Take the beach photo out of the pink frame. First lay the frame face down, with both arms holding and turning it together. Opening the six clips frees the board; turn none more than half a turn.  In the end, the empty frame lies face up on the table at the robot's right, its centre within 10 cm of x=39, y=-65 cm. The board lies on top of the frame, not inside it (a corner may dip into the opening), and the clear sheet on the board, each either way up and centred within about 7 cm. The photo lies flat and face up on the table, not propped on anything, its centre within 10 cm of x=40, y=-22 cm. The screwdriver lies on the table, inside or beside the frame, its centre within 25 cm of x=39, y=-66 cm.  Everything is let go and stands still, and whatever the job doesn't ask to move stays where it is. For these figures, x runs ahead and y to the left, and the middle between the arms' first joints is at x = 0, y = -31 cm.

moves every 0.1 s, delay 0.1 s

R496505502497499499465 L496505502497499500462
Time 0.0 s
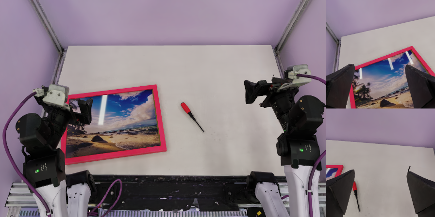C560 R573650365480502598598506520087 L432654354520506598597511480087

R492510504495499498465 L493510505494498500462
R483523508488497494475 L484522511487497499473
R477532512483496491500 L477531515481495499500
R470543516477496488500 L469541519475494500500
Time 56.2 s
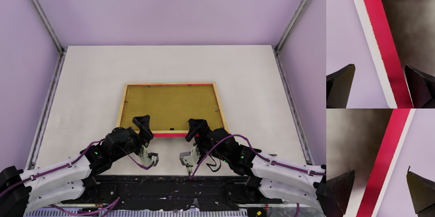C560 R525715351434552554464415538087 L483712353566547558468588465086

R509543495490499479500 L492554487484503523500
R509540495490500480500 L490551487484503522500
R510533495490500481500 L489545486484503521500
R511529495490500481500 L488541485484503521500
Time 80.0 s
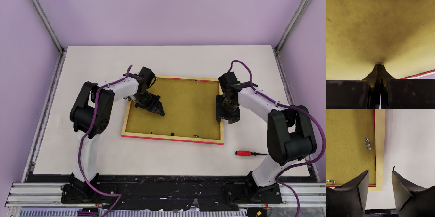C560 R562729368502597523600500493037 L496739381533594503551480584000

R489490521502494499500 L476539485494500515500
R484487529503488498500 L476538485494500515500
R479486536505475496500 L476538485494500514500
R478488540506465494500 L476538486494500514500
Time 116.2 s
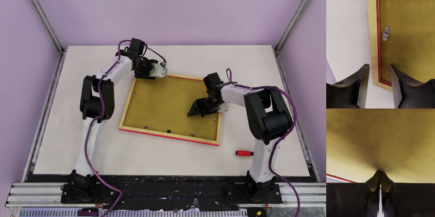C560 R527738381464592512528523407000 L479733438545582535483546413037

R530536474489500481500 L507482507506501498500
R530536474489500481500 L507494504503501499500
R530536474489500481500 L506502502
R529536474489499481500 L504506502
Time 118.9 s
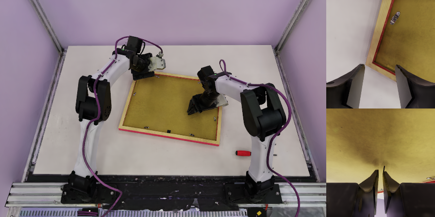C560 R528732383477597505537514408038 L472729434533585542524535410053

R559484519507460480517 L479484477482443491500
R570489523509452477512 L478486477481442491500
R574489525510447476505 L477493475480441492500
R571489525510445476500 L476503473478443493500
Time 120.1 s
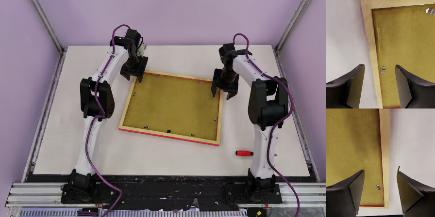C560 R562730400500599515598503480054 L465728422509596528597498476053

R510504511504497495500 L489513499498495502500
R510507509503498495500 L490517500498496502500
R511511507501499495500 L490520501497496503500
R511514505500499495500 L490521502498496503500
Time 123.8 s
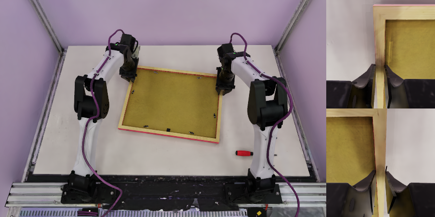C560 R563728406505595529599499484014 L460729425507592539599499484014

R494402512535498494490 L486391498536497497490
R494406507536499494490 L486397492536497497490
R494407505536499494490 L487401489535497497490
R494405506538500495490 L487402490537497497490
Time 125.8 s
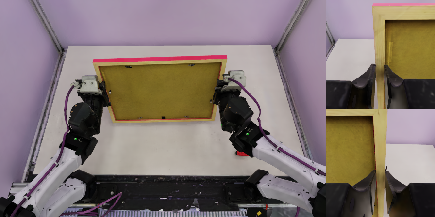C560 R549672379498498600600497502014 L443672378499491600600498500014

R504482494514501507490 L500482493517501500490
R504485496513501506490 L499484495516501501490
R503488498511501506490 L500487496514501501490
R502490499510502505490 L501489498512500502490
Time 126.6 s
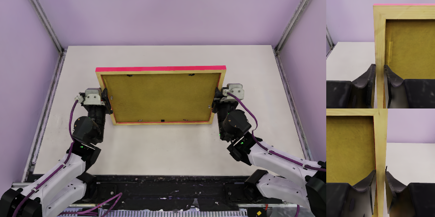C560 R549680377498493600600499502014 L444678377501483598600499499014

R502489500504502500490
R503488499504502500490
R503488499504501500490
R503488499504501500490
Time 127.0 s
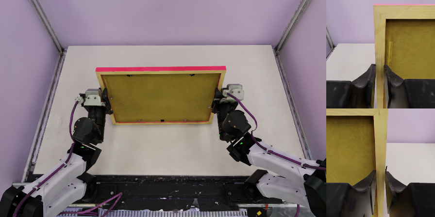C560 R549681377498493600600499502014 L443678377501482598600500499014

R502488499504502500490
R502488500503502500490
R503489500503502500490
R503489500503501500490
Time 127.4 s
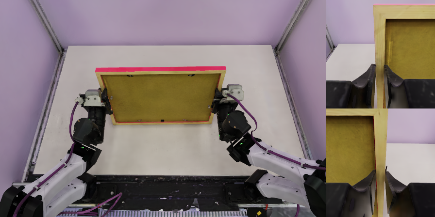C560 R549681377498492600600499502014 L443678377501481598600500499014

R503490500503501500490
R503490500
R502491500
R502493500
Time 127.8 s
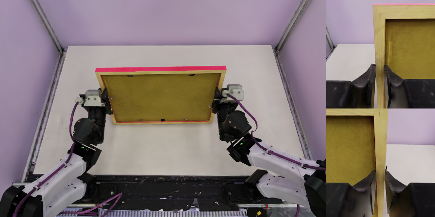C560 R549680377498491600600498502014 L444678377501481598600500499014

R501494501
R501495501
R501495501
R501495501
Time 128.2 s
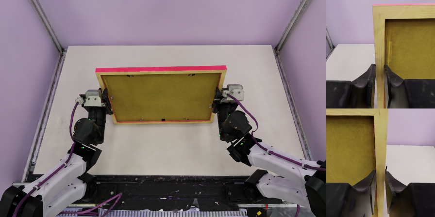C560 R549679377498491600600497501014 L444678377501481598600499499014

R501495501
R501495501
R501496501
R501496501
R501496501
R500496501
R500496501
R500496501
R501497501
R500497500
R500498500
R500498500
R500498500 L500500500499500501540
L500500500499500501540
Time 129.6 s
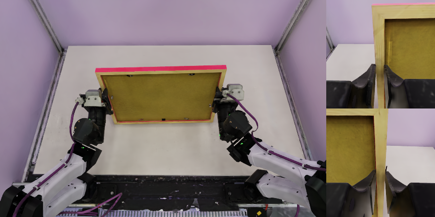C560 R549679377498490600600497501014 L444678377501481598600501499017

L500500499500501499540
R497501499 L501493497502501495510
R494501499500497502490 L499487490502505495506
R493502499500496502490 L497486483499508497500
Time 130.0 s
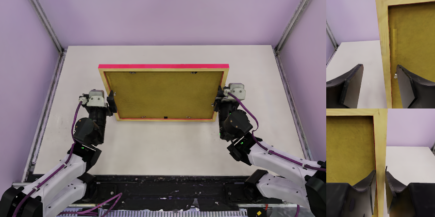C560 R551678378502490599600496497014 L443680376501485599600507500058

R493501499500496502490 L494482477494515501527
R493501499500497502490 L496482476489523505527
R494501499500497502490 L499483484482531510519
R495501499500497502490 L506490491476538512500
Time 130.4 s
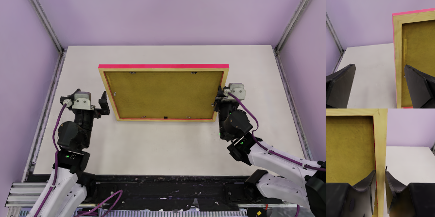C560 R551678378502490599600496497014 L433667369508483598599513494086

R496501500 L515499499470544514500
R496501499 L520499501470548513500
R496501499 L522493500472550513500
R496501499 L521488497475549512500
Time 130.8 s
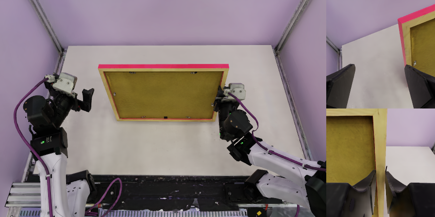C560 R551678378502490599600497498014 L429663372533511594591523466086

R497502500 L526486494477547512500
R498502500 L530490493477544511500
R498502500 L540493490477541511500
R499501500 L548495490475540511500
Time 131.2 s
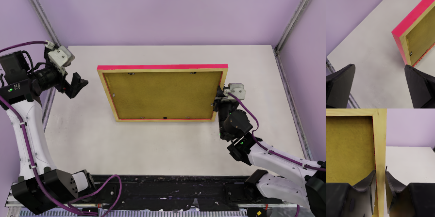C560 R550678378500490599600497500014 L431655379563541566561527426086

R500501499 L554498490478533511500
L550500491481525511500
L550507488483518510500
L551508491486514509500
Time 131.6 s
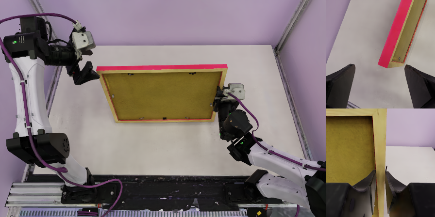C560 R550678378500490600600497500014 L448652381573557537528523407086

L555517493485512507500
L559524495484511506500
L556528497483508505494
L553529498483506505494
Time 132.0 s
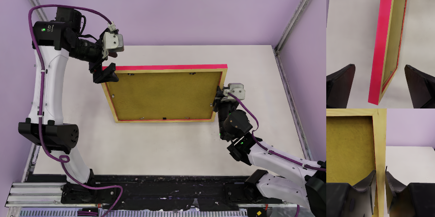C560 R550678378500490600600498500014 L465656380573565520510518402085

L543528498484503505495
L535526499486501505500
L526523498487500504500
L521520498488499503500
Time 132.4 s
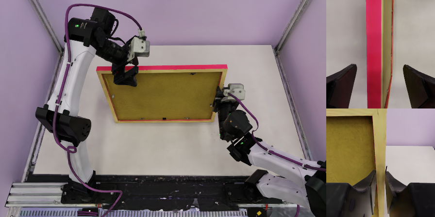C560 R550678377500490600600498500014 L478664380570572506499508400080

L516515498490498502500
L513512497492497501500
L509507496494496500500
L507504497494496499500
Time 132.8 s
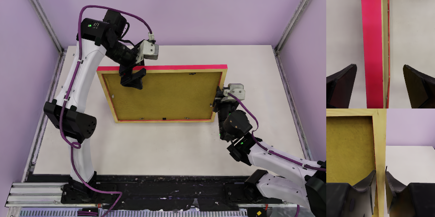C560 R550678377500490600600498500014 L482669380567574501497503400080

L505502497495496499500
L505499497496496498500
L505499497496497498500
L505499497496497498500
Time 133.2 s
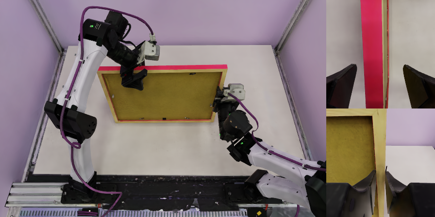C560 R550678377500490600600498500014 L483670380567575500498502400080

L505498497496497498500
L505499497497498498500
L504499498
L503499499
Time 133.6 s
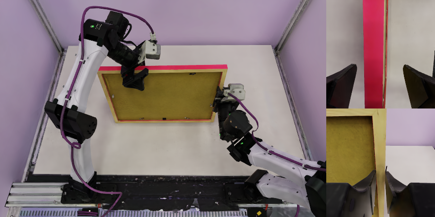C560 R550678377500490600600498500014 L483670379567574500501499400080

L502498499
L501498499
L501498499
hold
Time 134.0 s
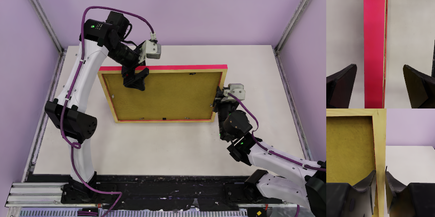C560 R550678377500490600600498500014 L484670379567574500501499400080

hold
hold
hold
L499500500501500500460
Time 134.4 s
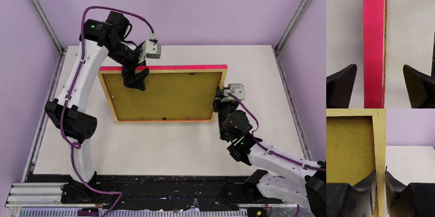C560 R550678377500490600600498500014 L484670379568573499501498400080

L499500501501500500460
L499500501501500500460
L498501502500500501460
L498502501500500501462
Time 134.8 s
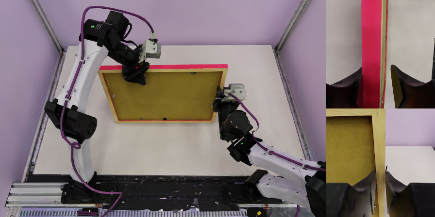C560 R550678377500490599600498500014 L485669380569572500501500400029

R500502501 L498503499498500502479
R500503501 L498503499499500502481
R500503501 L498503500499500502481
R500499501500500499490 L498501501498499500481
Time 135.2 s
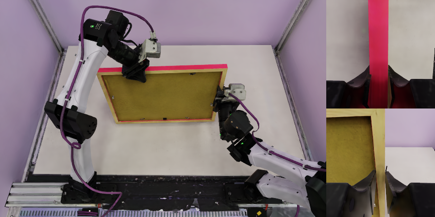C560 R550677377500489599600499500014 L484669380569572500501500400019

R500494502 L498498501497497499490
R498487508504500499490 L497491504500497499490
R496479513507499499490 L496483507505496499490
R492476524512498499490 L493479514509496499490
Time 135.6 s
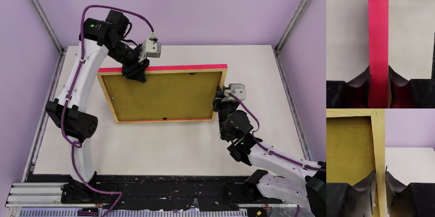C560 R550676378500487599600499500014 L484668380569573500501499400019

R488475534515497500490 L489478520513495500490
R485483539514496500490 L487487524513496501490
R486490537512496499490 L488496523512497501490
R489494531509497499490 L491501521510499501490
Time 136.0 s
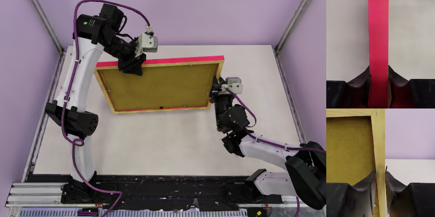C560 R546674388496476597600500504014 L481664385567573510505509401019

R492497524507498498490 L493504516510499501490
R493495519506498499490 L494500511511500500490
R494495516505499500490 L496499508512500499490
R494492514505499500490 L495496508512500500490
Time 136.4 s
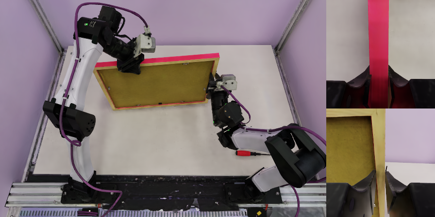C560 R544677392494475597600498505014 L479669389566574513507511401019

R495494514504499500490 L497497509511500500490
R497497512 L498500509510501500490
R498499510 L497503509509501500490
R497501509 L497505508509501501490
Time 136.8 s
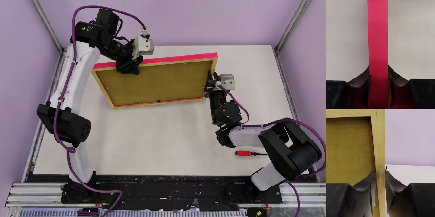C560 R543678394493472596600499507014 L478669389567572517508516402019

R498501509 L498505508508501501490
R498499508 L498504509507501502490
R499497507 L498503509506501502490
R499496507 L498503509505501502490
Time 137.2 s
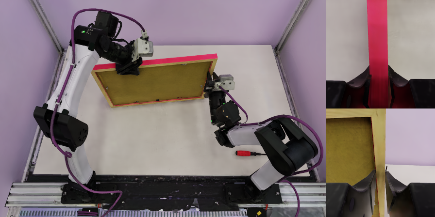C560 R543679395493472596600500507014 L478670389568571518508518402019

R499496507 L498503509505501502490
R499496507 L498503509505501502490
R499496506 L498503508505501502490
R499496504 L499503506504501502490
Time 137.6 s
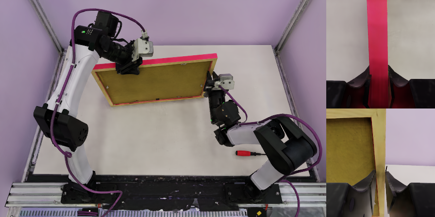C560 R543679396494472596600499506014 L478670390568571520507520402019

R499496501 L499502504503501502490
R499496500 L498502502
R499497499 L498502501
R499497499 L498502500
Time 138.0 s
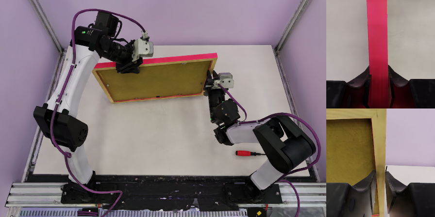C560 R543679397494472596600499506014 L478670391568571521506523403019

R499497499 L498502500
R499497499 L498502500
R499497499 L498502499
R499497499 L499502499
R499498499 L499502499
R499498499501499500537 L499501499
R499498499501499500537 L499501499
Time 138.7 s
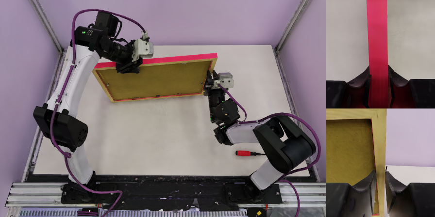C560 R543679397494471596600499506017 L478670391567571521506524403019

R499499498500500500533
R501511498496501498500 L502497497
R504517494493501496500 L503497497498500497490
R507521490491501495500 L503497497498500497490
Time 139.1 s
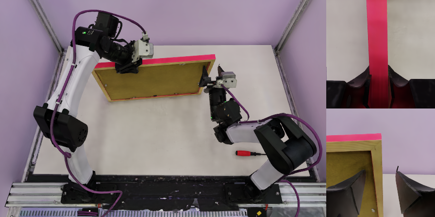C560 R543672396494463593600503507050 L477671392565572523506525403019

R515522479489501495500 L504498492500500498490
R521526471487501494500 L504498488502500498490
R528532470481501492500 L504500478506500498490
R531537475475501491500 L504501471509500499490
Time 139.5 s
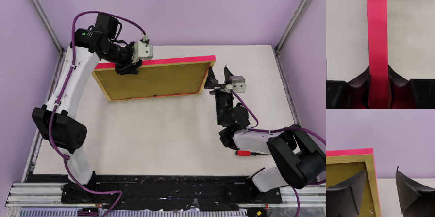C560 R548665388495458591600506508050 L477671390566572523506526404019

R524546487473501490500 L504500475508499499490
R526557496466500489500 L505501472511499499490
R511573507465499487500 L505499482507498499490
R504577511466499487500 L504498489506497499490
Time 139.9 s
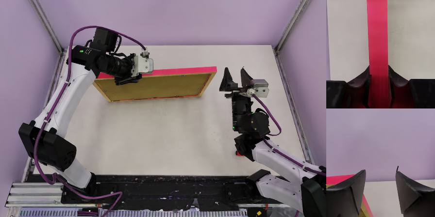C560 R558657380498460591600508506050 L477673381565570529504535406019

R509565508465498490500 L505499485508497498490
R509558507468499491500 L504499487508497498490
R520548504466500493500 L504504476513497498490
R522546502464499495500 L505506471514496499490
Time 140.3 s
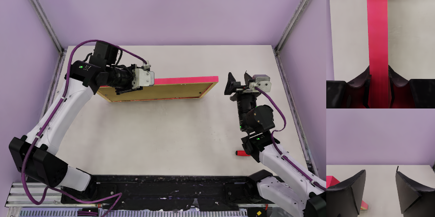C560 R563662381496475597600503505050 L478675375565569533502542409019

R517553504464499494500 L505504477513496498490
R513561504460499495500 L505507476514496498490
R506568504457498496500 L505509477515496498490
R504564503461498496500 L504508483514496497490
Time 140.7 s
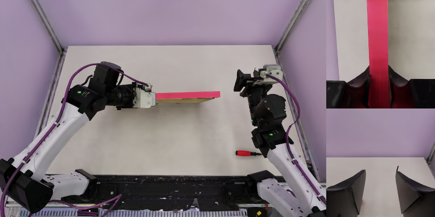C560 R568662382495493600600502505050 L479680363564564542500555416019

R504564504460500497500 L503510482515495497490
R500568504458500497500 L503513484517494497490
R499567506456501497500 L499519488520494497490
R501566504455502497500 L493521494521494497490
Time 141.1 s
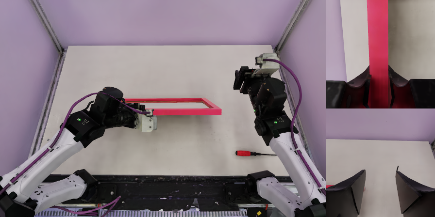C560 R568666387493516598600501507050 L479687354565557550498567426019

R503567499455503497500 L484522511519494497490
R504564496456504497500 L478522523518493497490
R505559491462504497500 L481514526514493497490
R506557488463504497500 L480511530514493496490
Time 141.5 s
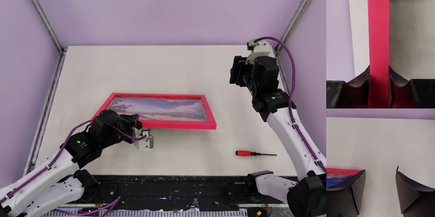C560 R566672392493538592600502506050 L475696354565550558497577436019

R507555486464503497500 L482509531514495495490
R507550487465503497500 L482511531514497495490
R506550487465503496500 L482513533514497495490
R505551484464504496500 L483514534515497495490
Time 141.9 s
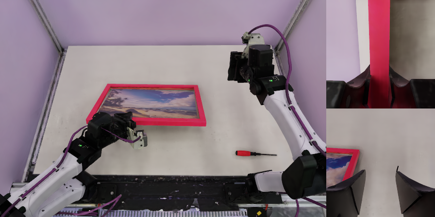C560 R566678396494557582600502506050 L467704362562543566498584446020

R504549483465504496500 L485514534516498495490
R498549482465504496500 L485515533516498495490
R492549481465503496500 L485515533517498495490
R493544478469503496500 L489507525513498495490
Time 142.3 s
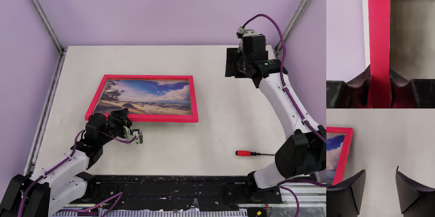C560 R564682400495570571600503504050 L463713371562535571498590457020

R484544476471503496500 L491500520512498495490
R477543474472503495500 L493494514510498494490
R468541478474503495500 L495491511509498494490
R465542480475504494500 L496488510507497494490
